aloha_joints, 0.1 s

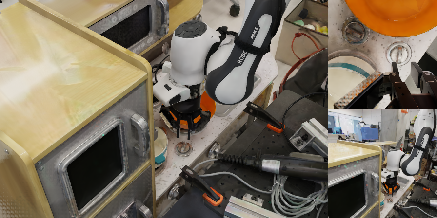R joints -30 52 18 -121 -59 164 -82, 499 -25 141, 0 0 -100, -85 -53 0, 26. Camera 34 556 991, 48 -51 -71, -73 -68 0
[-0.526, 0.905, 0.321, -2.108, -1.033, 2.855, -1.439, 0.30]

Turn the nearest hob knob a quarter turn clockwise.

[-0.517, 0.925, 0.309, -2.094, -1.039, 2.867, -1.429, 0.30]
